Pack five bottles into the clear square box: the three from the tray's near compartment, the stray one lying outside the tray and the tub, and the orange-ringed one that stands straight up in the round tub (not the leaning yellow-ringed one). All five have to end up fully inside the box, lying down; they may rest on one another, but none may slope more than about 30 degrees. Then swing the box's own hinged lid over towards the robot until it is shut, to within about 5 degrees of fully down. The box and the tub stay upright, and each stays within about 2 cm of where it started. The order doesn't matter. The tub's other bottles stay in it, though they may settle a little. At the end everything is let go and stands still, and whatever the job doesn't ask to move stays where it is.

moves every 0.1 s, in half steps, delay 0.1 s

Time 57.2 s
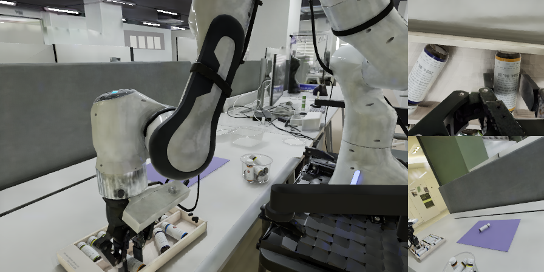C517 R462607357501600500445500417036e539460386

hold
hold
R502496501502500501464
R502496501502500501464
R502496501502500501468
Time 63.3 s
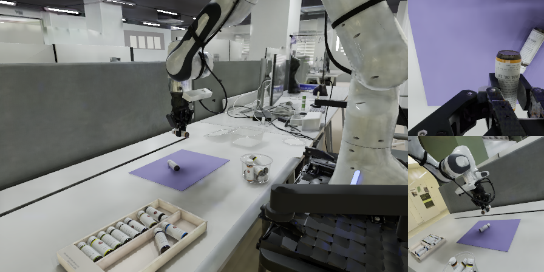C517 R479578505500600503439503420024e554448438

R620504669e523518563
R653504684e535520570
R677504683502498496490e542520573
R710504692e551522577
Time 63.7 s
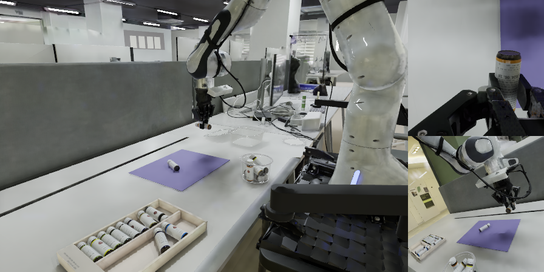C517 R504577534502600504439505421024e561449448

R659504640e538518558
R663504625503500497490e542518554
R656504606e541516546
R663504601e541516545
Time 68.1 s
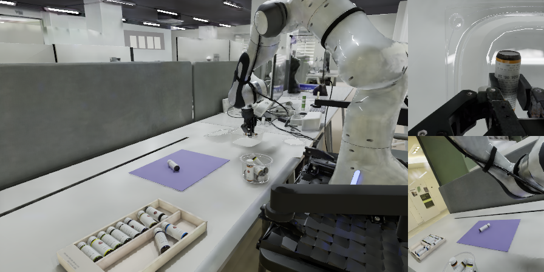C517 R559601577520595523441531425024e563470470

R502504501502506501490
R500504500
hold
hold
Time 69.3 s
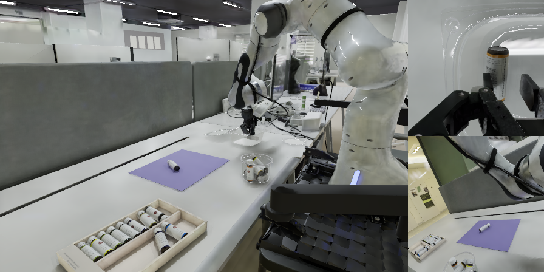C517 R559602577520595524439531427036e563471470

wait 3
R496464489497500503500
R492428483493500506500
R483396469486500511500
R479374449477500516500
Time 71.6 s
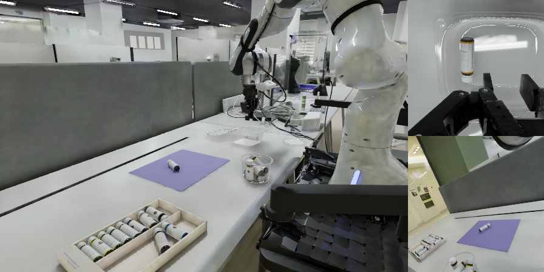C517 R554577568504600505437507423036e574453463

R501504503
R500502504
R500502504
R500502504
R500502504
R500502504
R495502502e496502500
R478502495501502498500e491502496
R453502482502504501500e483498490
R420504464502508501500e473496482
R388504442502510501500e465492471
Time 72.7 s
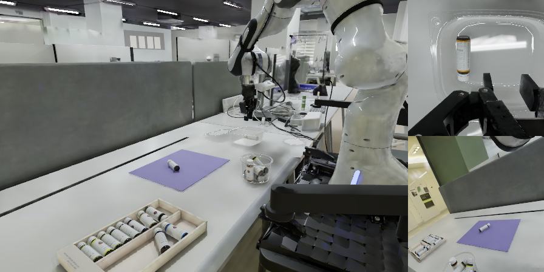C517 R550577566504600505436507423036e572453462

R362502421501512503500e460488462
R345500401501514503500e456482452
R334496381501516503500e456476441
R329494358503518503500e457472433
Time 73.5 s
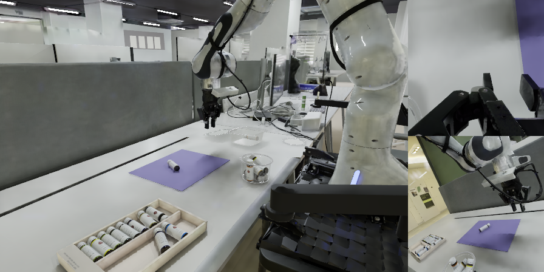C517 R497579526501600501427501431036e558450446

R360492263504520500500e479464405
R378492251504520500500e486464402
R398492242504520500500e494464401
R418490236504520502500e500464402
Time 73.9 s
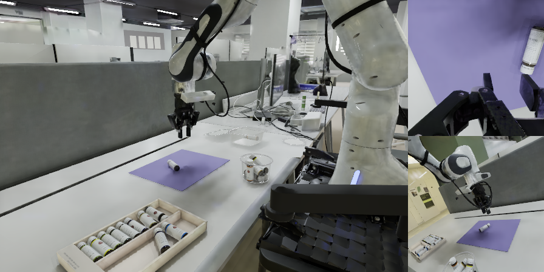C517 R473579487501600500422500438036e553446432

R438490234504520502500e508466403
R461490238504520502500e517466407
R483488243504520500500e524468412
R502488254504518500500e530468417
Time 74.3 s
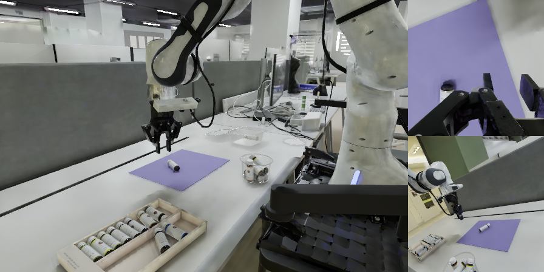C517 R462580444501600498417500445036e552443418

R519488265505518502500e534470423
R531488282505516502500e538472429
R545490299505516502500e541474437
R552490319505514502500e541476446
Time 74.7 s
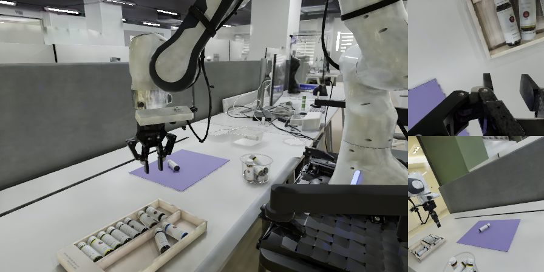C517 R465579407502600498413500451036e555440406

R554490343505514502500e540478454
R555490365505512504500e539480462
R551490389505512504500e538482469
R547490414505510504500e535484476
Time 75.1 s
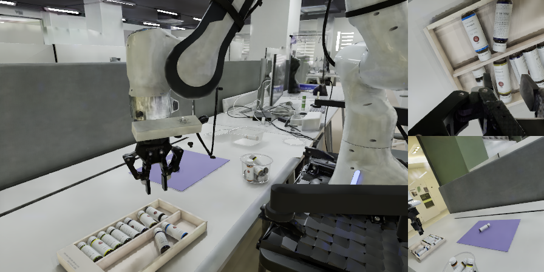C517 R473579380502600498410501456036e559438399

R536490437505508504500e529486484
R525490463505506504500e524488491
R513490486505504504500e519490497
R507490499502504505500
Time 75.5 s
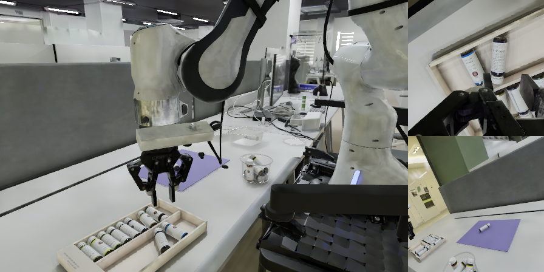C517 R477579373502600499410501457036e561437396

R502490505502504505500
R502492505503504503500
R502492505
R500492504
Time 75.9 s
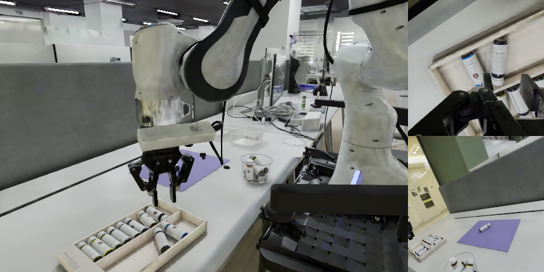C517 R477579373502600499409501458036e562437396

R500492504
R501494503
R501496503
hold
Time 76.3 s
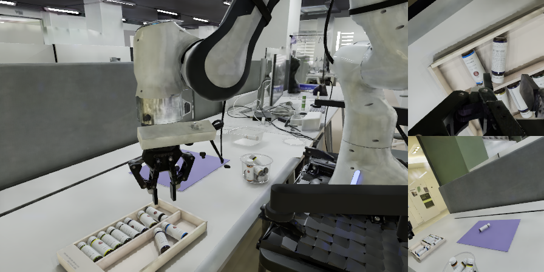C517 R477578373501600500409501459036e563436397

hold
hold
hold
R493532495
R490560489
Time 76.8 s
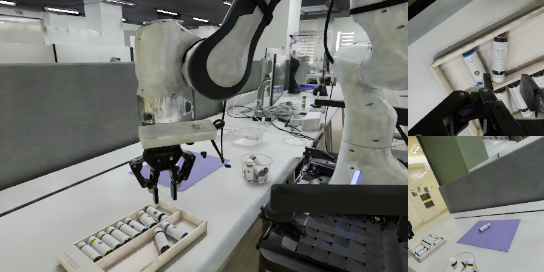C517 R477578373500600500409500459036e562436396

R489576486
R488598484
R488604484
R483598484
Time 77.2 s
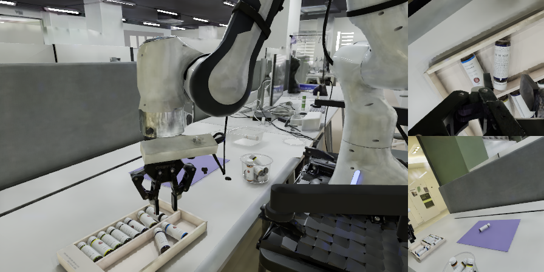C517 R478588373500600500409500459036e557440395

R480574485
R480562487
R481554489
R483550490
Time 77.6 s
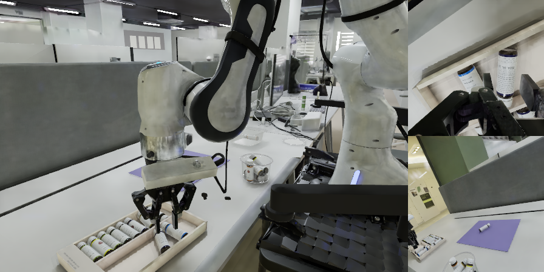C517 R477597372500600500409500459036e551445393

R484548491
R486544492
R486540492
R486538492
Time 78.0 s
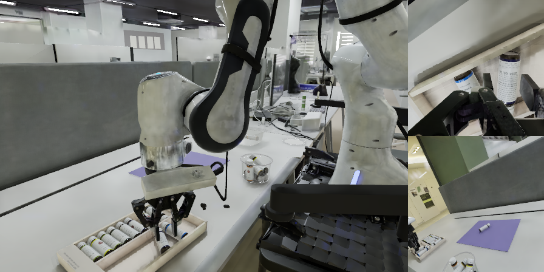C517 R477601372500600500409500459036e548448392

R487536490
R487536490
R487532490
R486528492
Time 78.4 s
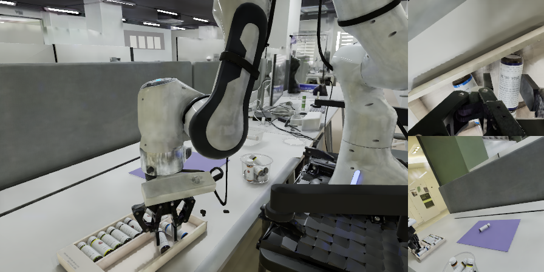C517 R477604372500600500409500459036e547449392

R488522493
R488520493
R490518493
R490516493
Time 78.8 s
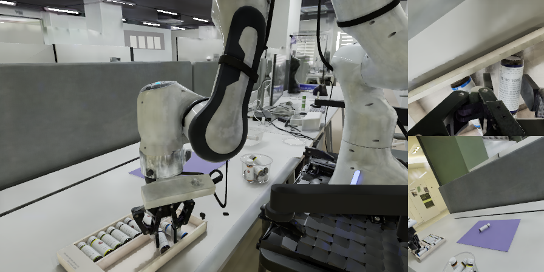C517 R477605372500600500409500459036e545450391

R491516491
R494512493
R497506497
hold
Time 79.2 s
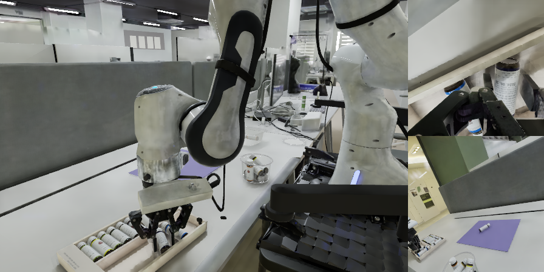C517 R475607371500600500409500459036e544452391

hold
R502496501
R502496501
R504496502
R504496502
R504496502
R504496502
R504496502
R504496502
R504496502500498500464
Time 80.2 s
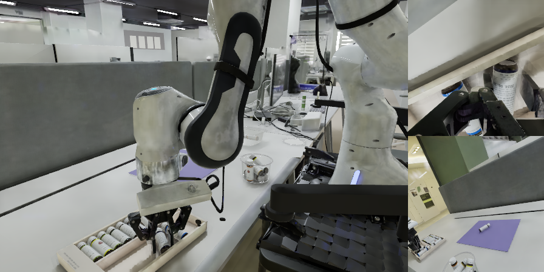C517 R475607371500600500409500459036e544452390

R504496502500498500464
R504496502500498500468
R504496502500498500476
R504496502500498500477
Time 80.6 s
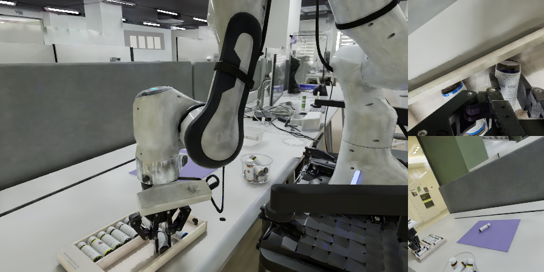C517 R475607371500600500409500459024e544452390

R504496502500498500477
R502496501
hold
hold
hold
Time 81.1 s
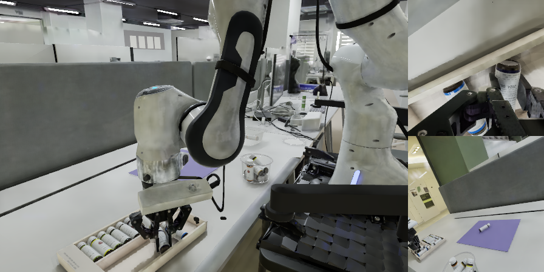C517 R476606371500600500409500459024e545451391

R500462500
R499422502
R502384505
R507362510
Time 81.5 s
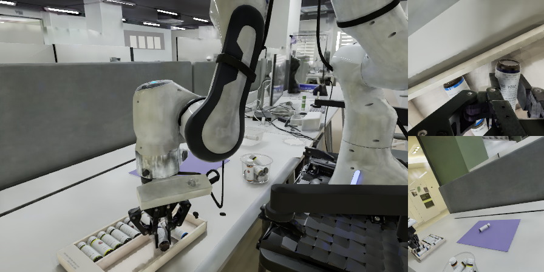C517 R475600371500600500409500459019e549447392

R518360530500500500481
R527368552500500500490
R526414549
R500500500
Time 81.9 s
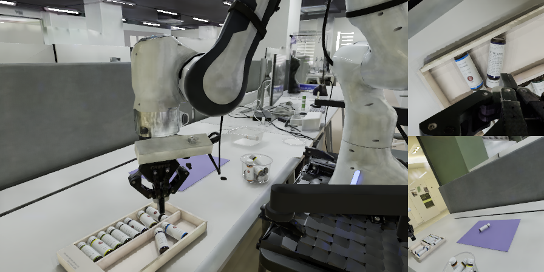C517 R476580375499600500409500459000e559438395

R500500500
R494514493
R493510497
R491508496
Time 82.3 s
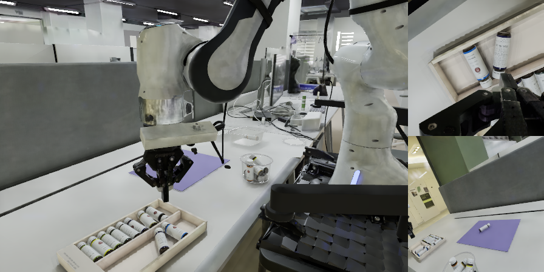C517 R477579375500600500409500459000e562436397

R491508496
R485538489500504500536
R482566481500508500536
R477580477500510500532
R473598473499512502523
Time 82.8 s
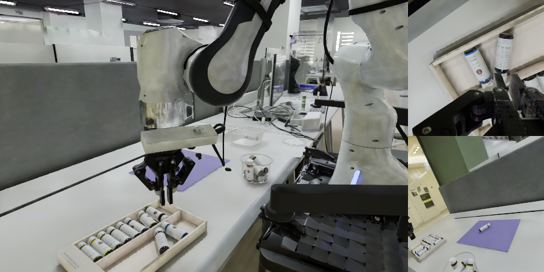C517 R478584374501600500408501460028e559439396

R469602475499510502513
R468598477499510502500
R471574483499508502500
R472564485498508504500
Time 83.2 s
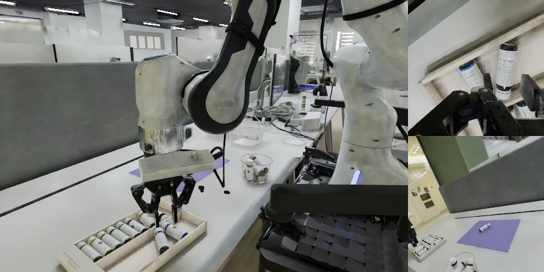C517 R477596373501600501408502462036e552444393

R473554486498506504500
R477550488498506504500
R479548488498506504500
R479544488498506504500
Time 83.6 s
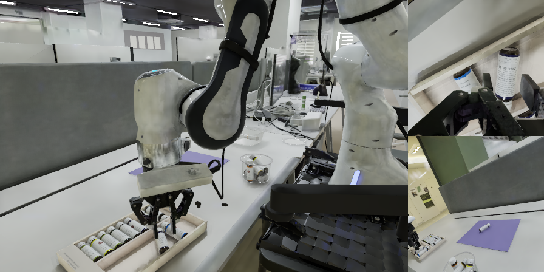C517 R476600373501600500407501462036e548447392

R481542489498506504500
R481538489498506504500
R481538489498506504500
R482538487498506504500
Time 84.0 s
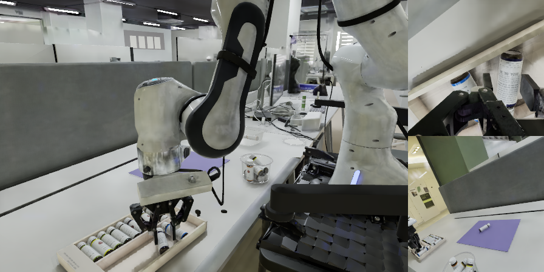C517 R476604373501600500407501462036e546449392

R482532487499506502500
R483526488499506502500
R483522488498506504500
R483518488498506504500
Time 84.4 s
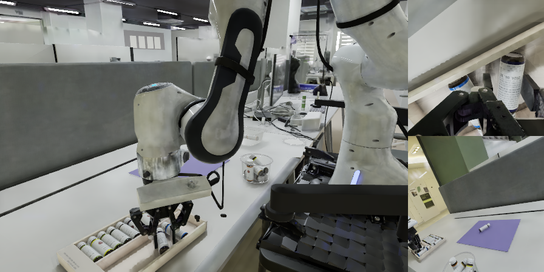C517 R476606373501600500407501462036e545451391

R483516488498506504500
R485516489498506504500
R487516490
R490514493
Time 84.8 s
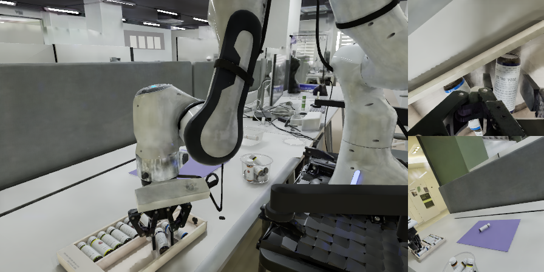C517 R475607372500600500407500464036e544452391

R495508498
R496502500
hold
hold
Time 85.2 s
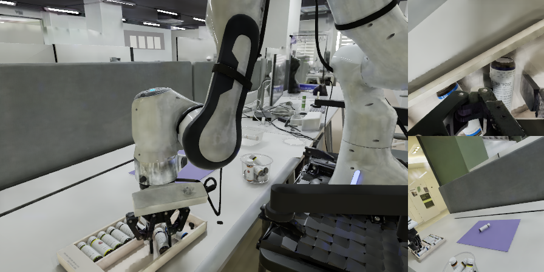C517 R474608371500600500406499465036e543453390

hold
hold
R502500501501498498464
R502500501501498498464
